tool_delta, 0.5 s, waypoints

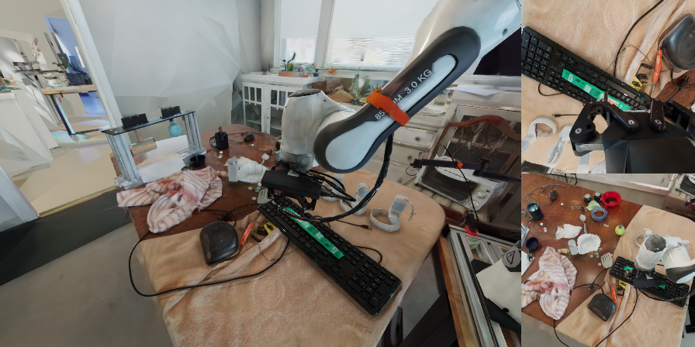R 83 410 456, -2 100 2, -93 -3 37, 70. Camera 522, -1 51 86, 100 1 0

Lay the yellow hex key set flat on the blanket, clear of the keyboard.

R507564515504501532501
